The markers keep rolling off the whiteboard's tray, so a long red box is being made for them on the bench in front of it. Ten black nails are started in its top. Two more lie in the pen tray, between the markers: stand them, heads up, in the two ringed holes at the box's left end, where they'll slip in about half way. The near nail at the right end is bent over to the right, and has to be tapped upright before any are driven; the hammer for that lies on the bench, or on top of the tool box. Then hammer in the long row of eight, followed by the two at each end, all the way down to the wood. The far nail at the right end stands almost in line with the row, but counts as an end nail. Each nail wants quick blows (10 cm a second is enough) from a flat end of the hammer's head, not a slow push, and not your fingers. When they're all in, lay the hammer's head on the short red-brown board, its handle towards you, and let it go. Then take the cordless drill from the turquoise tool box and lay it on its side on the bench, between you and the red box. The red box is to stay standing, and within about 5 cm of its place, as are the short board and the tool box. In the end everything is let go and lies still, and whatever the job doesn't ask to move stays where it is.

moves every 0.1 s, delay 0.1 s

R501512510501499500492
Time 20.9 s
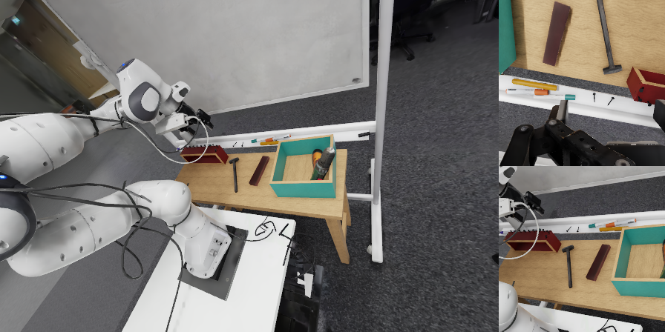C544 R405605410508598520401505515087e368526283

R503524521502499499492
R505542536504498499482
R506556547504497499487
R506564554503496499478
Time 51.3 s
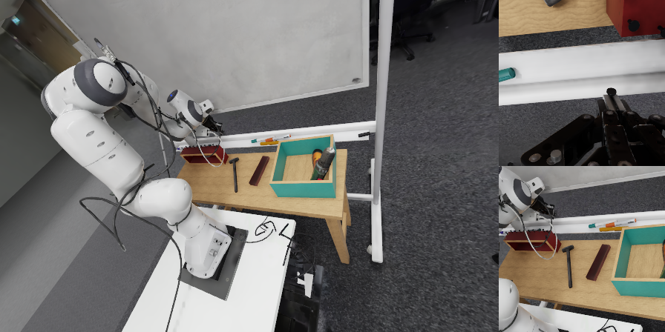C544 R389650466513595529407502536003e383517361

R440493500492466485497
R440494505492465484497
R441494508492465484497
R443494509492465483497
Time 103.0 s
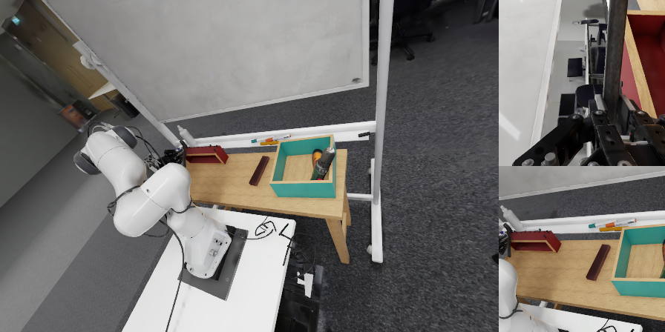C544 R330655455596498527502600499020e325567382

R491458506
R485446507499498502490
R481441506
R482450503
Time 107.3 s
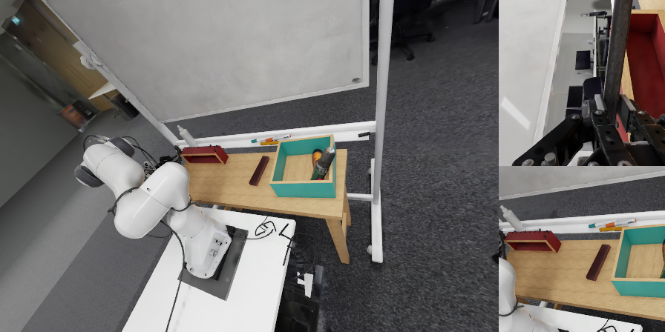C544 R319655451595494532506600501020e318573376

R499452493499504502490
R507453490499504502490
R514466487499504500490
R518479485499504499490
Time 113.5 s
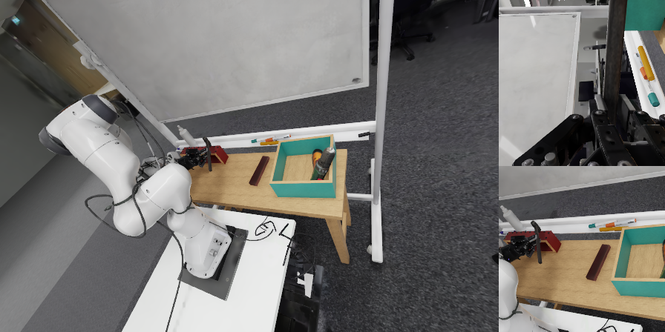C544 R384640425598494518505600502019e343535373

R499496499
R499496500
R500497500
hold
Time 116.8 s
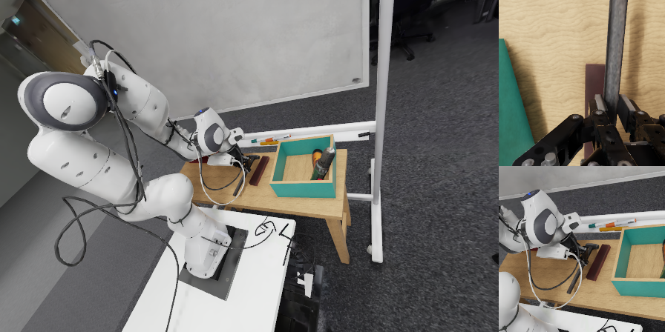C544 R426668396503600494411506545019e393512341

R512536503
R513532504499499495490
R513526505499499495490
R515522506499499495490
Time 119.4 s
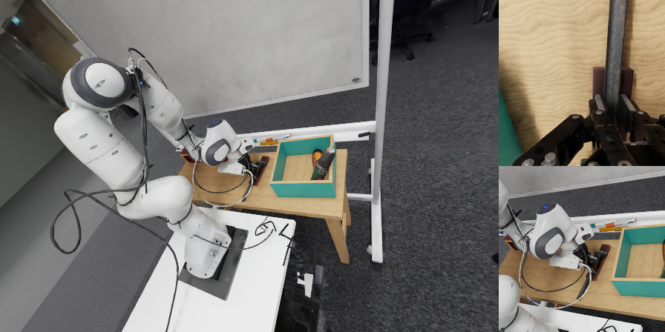C544 R429681397505600495411507545028e391518362

R498499499500500500511
R498500498
R499500497
R499500497
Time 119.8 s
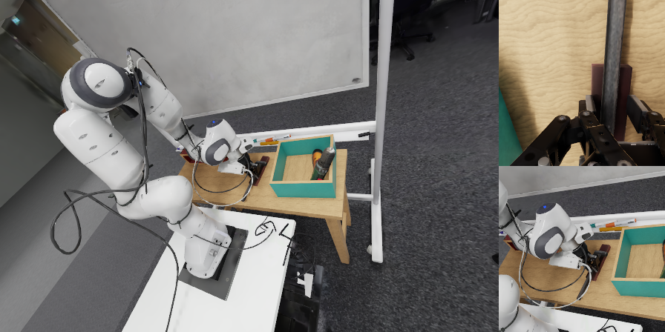C544 R429680398506600495411507544039e391518362

R499500497
R499500498
hold
hold
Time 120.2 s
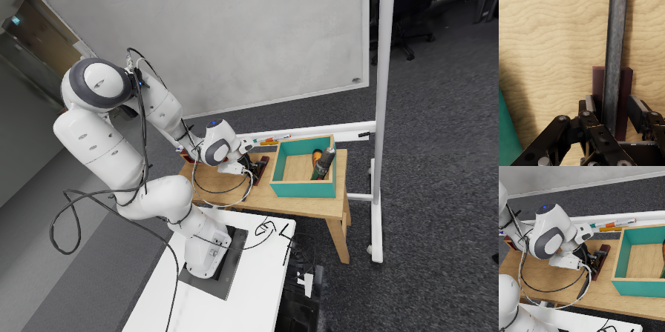C544 R429681397505600495411507544039e391518362

hold
R500484500
R500468500
R498447499500502501507
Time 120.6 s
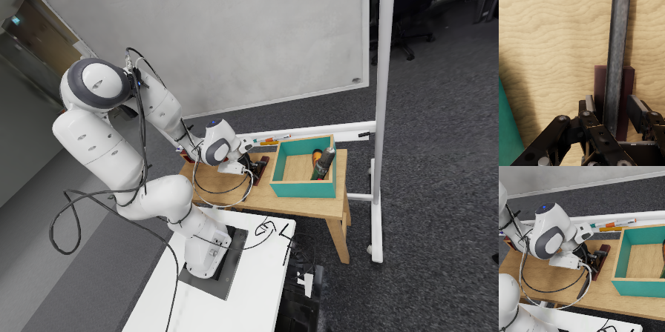C544 R431678397508600494410510543039e391516356

R495432499501503502507e522480373
R504427496503508500508e518487366
R516425495505513496500
R536434489507520491500
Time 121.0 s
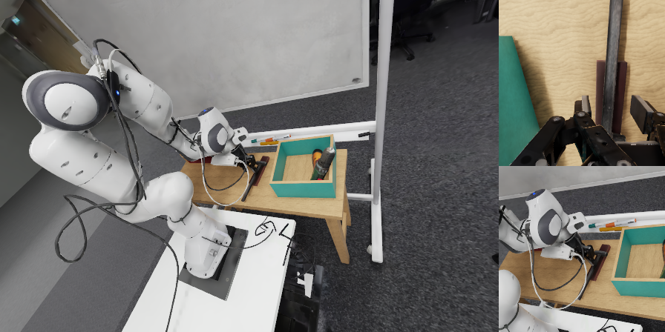C544 R431662396508599493412511547050e394512332

R549445483507526486500
R561457478506532482500
R568466474505535480500
R573471472504537478500
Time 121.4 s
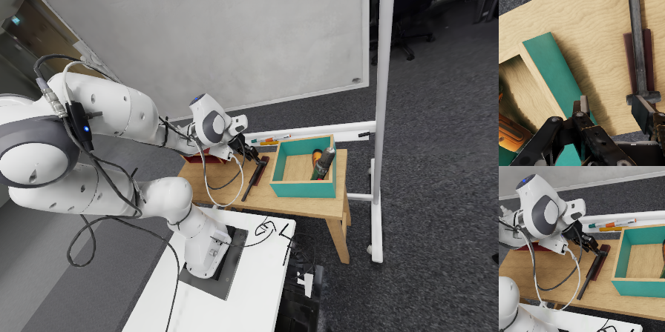C544 R447647392522598498432516571050e391513312

R577472472503538478500
R579472474503539477515
R581472474503539477515
R582474475502539477522
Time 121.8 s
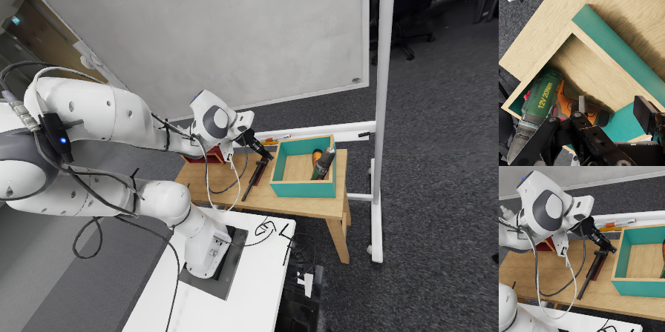C544 R468639384541591493469520593063e387512311

R583476475502539477513
R578484477501535480518
R574493480500530483510
R558507485498520488506
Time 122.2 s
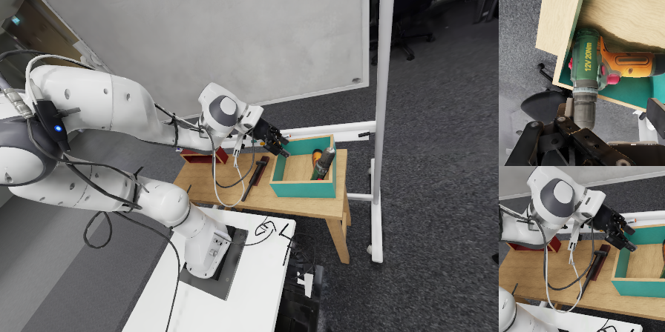C544 R488632376553583482509516598082e388511319

R546518489496512493500
R530519495496505497500
R521515500497502499500
R516509502
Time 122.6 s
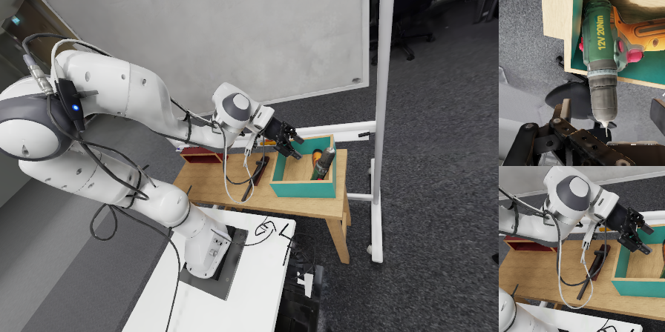C544 R497635373555579475520517597082e392511328

R513505502
R511503502
R510503502
R509504502
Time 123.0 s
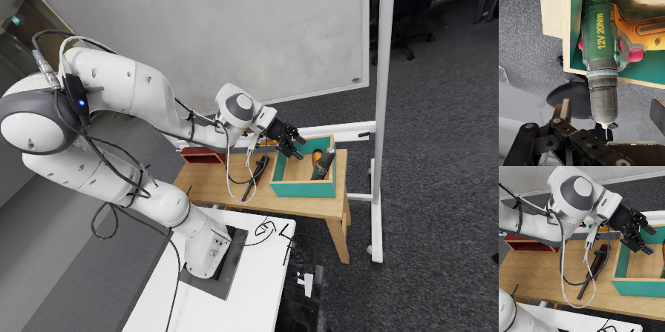C544 R498635373556579474520517596082e394511331

R507503502
R504502502
R501501502
hold
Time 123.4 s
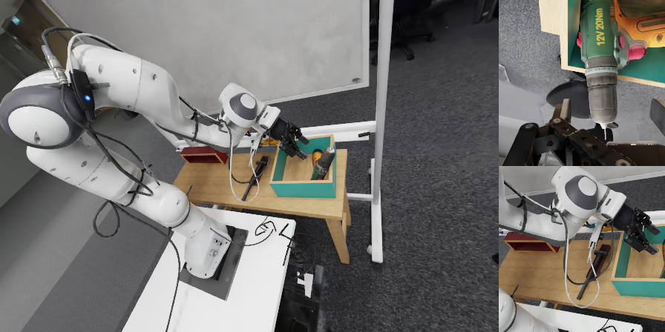C544 R500636373556579473520519596082e395511333

R498499500
R498498499
R498498499
R498498499
R498498500
R498498500
R498498500
R498498500
R498499499
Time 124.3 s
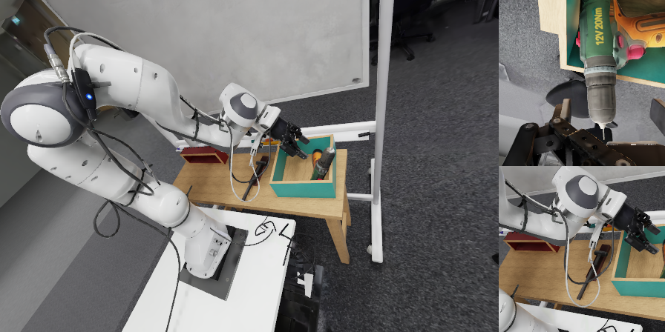C544 R500636373556578474520518596082e395511334

R498500499
R498500499
R497501499
R497501498
R507511495
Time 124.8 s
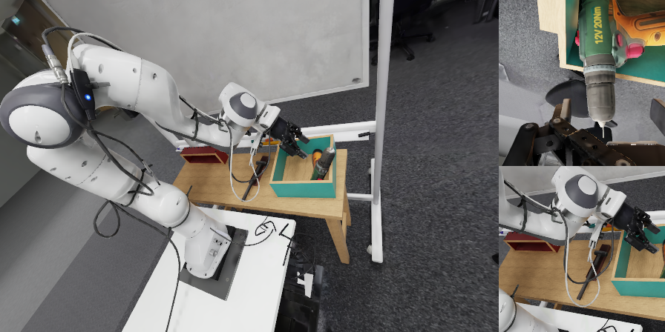C544 R500636373556579474520518596082e395511334

R516520491
R525529488
R533537487
R534535490
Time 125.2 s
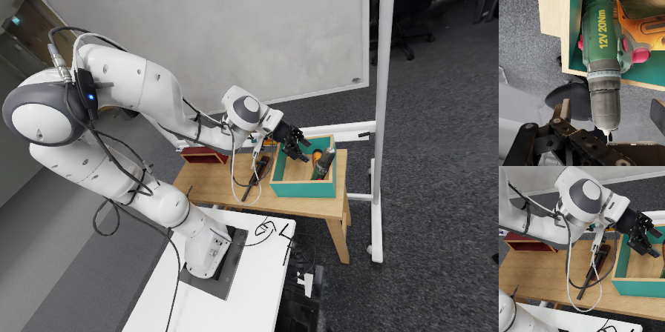C544 R502641370555580475519518597082e398512337

R532532494
R529528497499500498493
R527525498499500498493
R522518498499500498484
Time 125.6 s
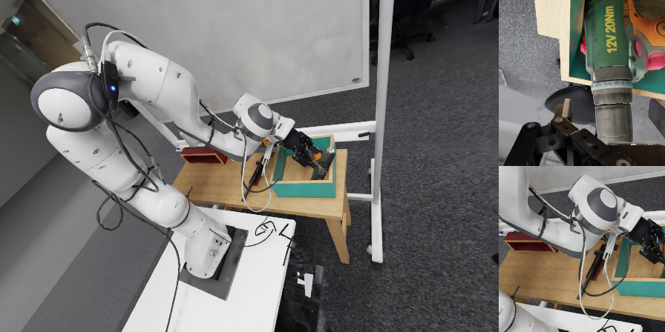C544 R508648368555580474519518596075e404515345

R518512499500500498489
R515508501500500498492
R513505501
R511504501
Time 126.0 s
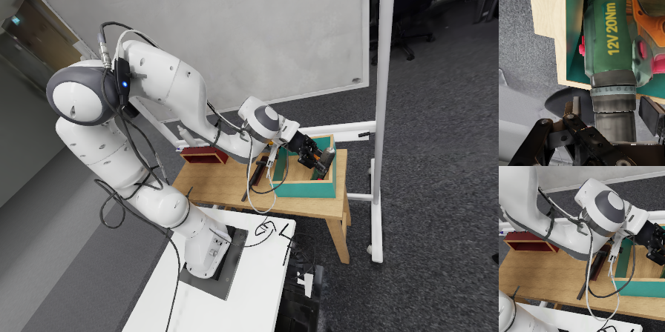C544 R510651367555580474520519596063e407517348

R511504501
R509504501
R506503501
R503502502
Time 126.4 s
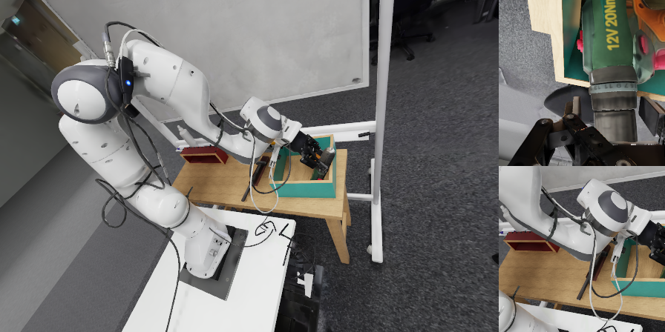C544 R512651367556579474520518596063e408517350

hold
R500499501500500500460
R499498501500500500460
R498498501500500500460
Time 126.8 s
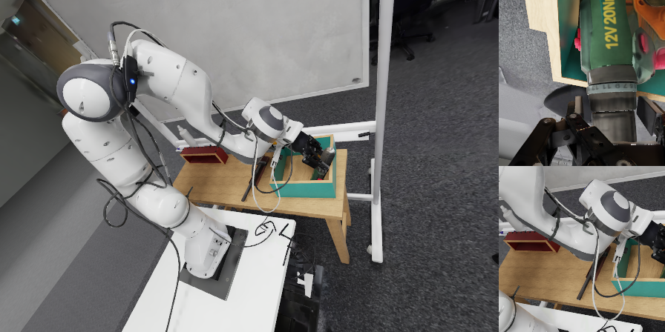C544 R513652367556579474520518596049e409518351

R498499500500500500460
R498499500500500500460
R498499500500500500460
R498499500500500500460
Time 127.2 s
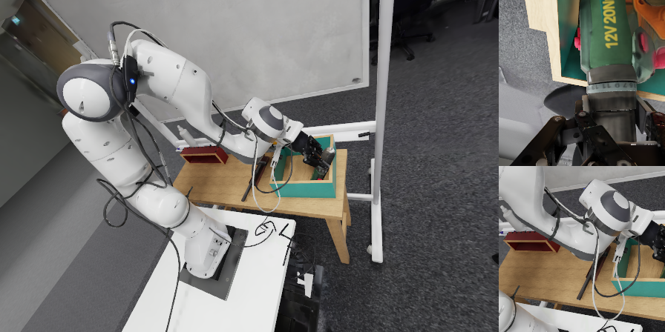C544 R513652367556579474520518596046e409518351

R498499500
R498499500
R498499500
R498499500
R498499500
R498499500
R498499500
R498499500
R498499500
R498499500
R498499500
R498499500
R498499500
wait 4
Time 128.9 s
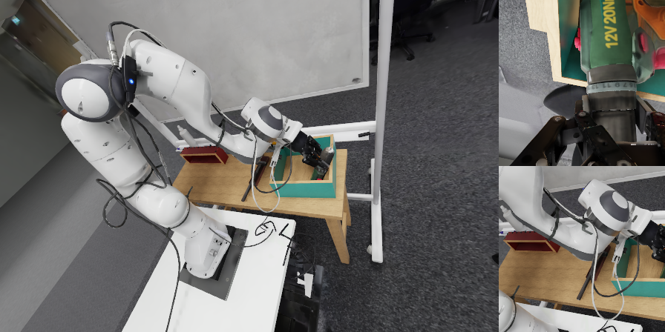C544 R512651368556579474519518596046e408517350

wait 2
R498491501
R495482501
R491467503500500499490
R490453504499500498490
R490437506499499496490
R490425507499499494490
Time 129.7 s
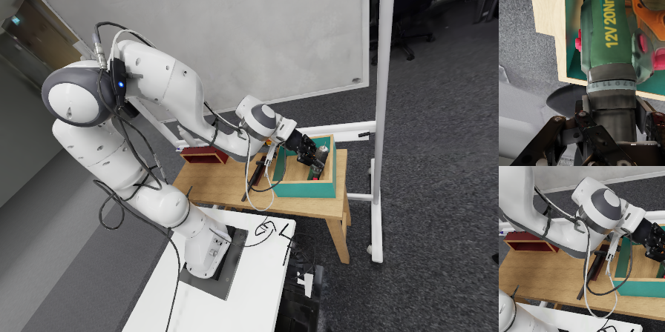C544 R508646368556578472521519596045e403515343

R488420507499499493490
R487419506499499493490
R488429504499499495490
R491438503499499496490
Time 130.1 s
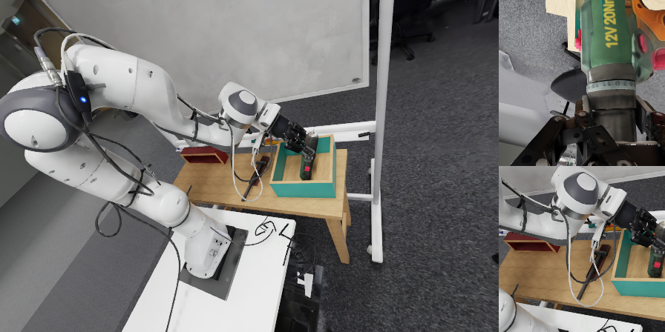C544 R503627371562573471522519596045e393511329

R496456501
R502469501
R505478501
R508482502
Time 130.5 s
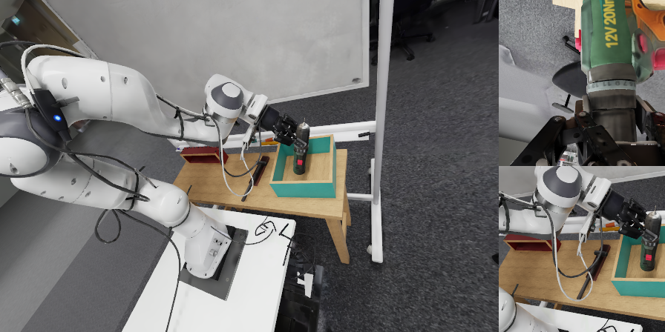C544 R499621370563573472522518596045e387511320

R510483503
R511482504
R512482504
R511485503
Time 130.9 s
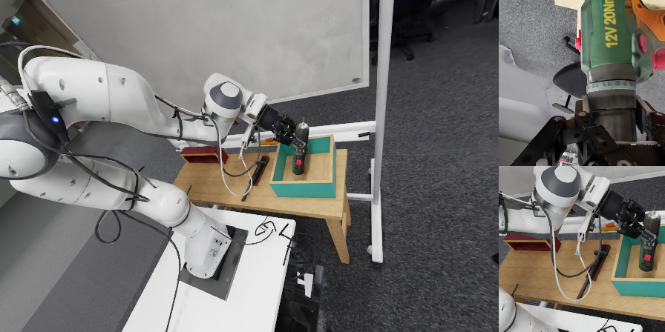C544 R500619371563572471521519596045e387511319

R508491502
R504497500
hold
R499503499
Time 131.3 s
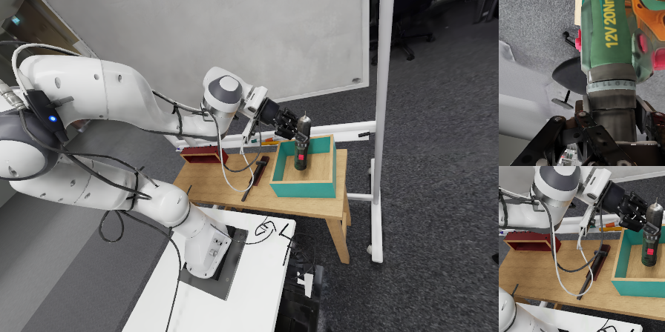C544 R502615371564572471521519596045e387511319

R499503499
R499503499
R500503499
R500503499
R500503499
R500503499
R500502500
hold
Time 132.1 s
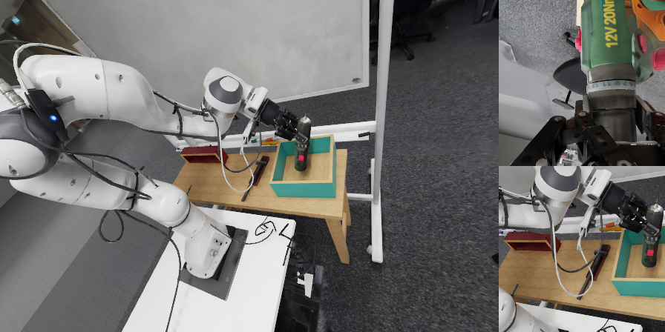C544 R502616371563572471522520596045e387511319

hold
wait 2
R483499508
R467499514
R444498522501499499490
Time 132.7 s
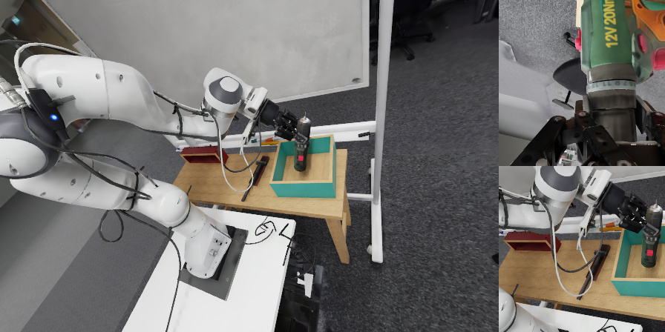C544 R500617373563572471521521596045e386511319

R427496525500499499490
R415496525498496498490
R410496523497494498490
R409497520496493497490
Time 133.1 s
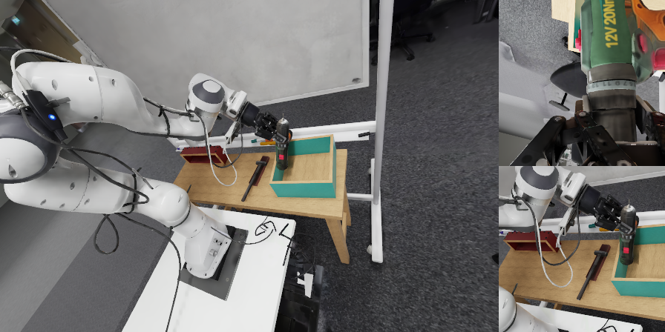C544 R479617382564571471517523596045e381512314

R411498517496493497490e480509467
R413498516495493497490e485507474
R415498515494493497490
R417499515494493496490
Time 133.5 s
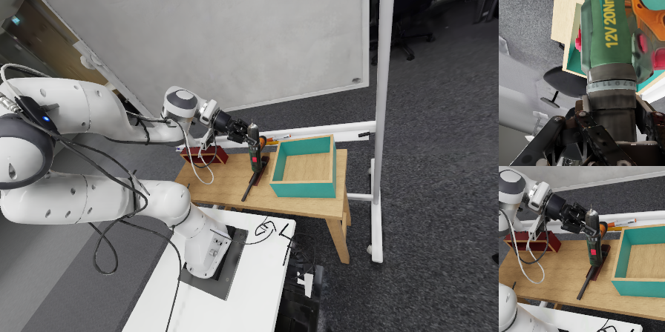C544 R451619390567569474508528596045e377513309

R418499516495493496490
R419500516496493497490
R420500515497493497490
R420502515498494498490
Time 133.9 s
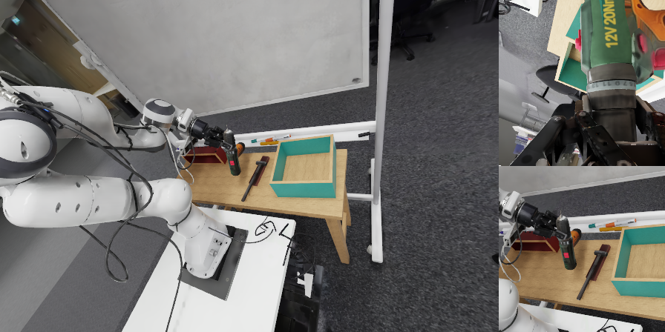C544 R425621396570568478499532595045e376513309

R421502517498495498490
R420503518499496499490
R420504518500497499490e494494535
R419506517502498500490e492494537
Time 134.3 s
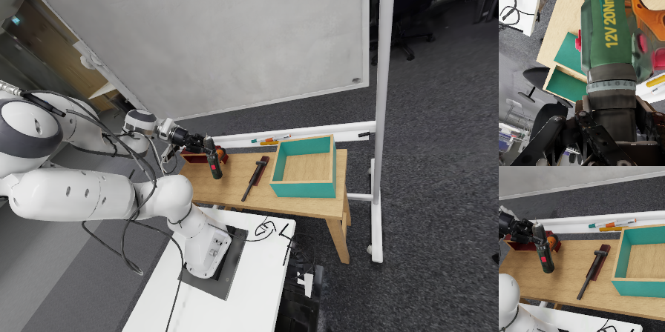C544 R400623402570570485490530595045e375512313

R419507516503498501490
R419508515503498501490
R419508515504499501490
R421511515503499501490
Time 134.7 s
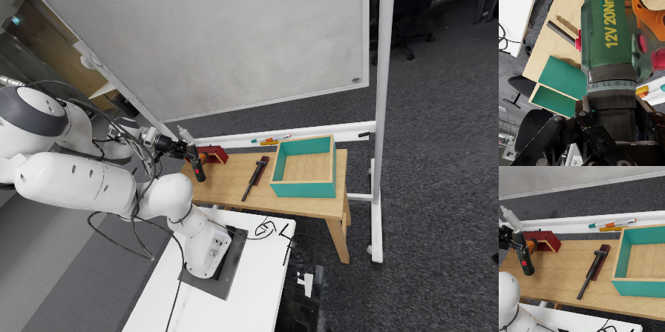C544 R374627407568573493483525595045e372511322

R424514514503500501490
R431521512
R437526511501503499490
R445533510500503498490
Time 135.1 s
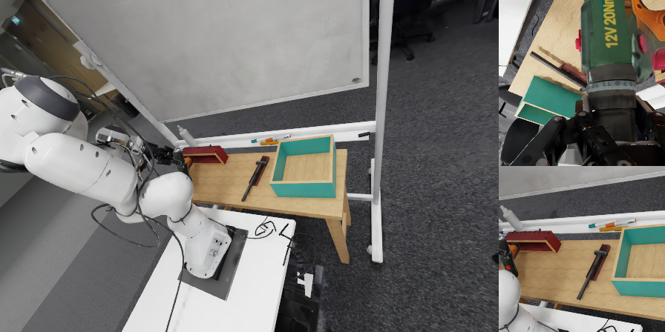C544 R351632410565576499479520596046e369512336

R451537511500503497490
R462538511500503495490
R470537510500503495490
R483534508500503494490
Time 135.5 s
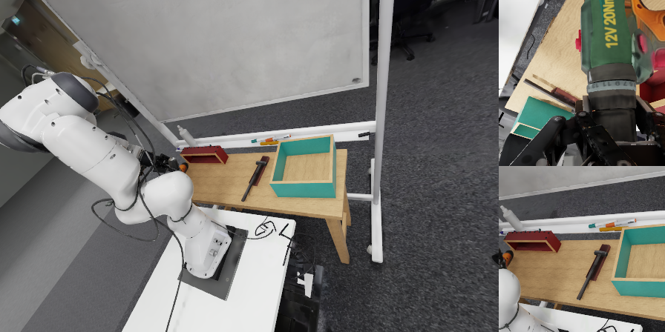C544 R336644412563577497479521596046e365516353

R494529506501502494490
R501517504501502494490
R505507503502501494490
R506499503503501495490
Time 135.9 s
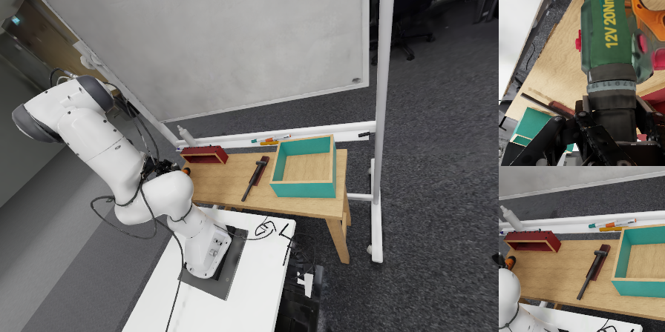C544 R333653413564577495480523595046e362520363

R507495504503501495490
R507493503503501495490
R508494503503501495490
R507494502503500495490
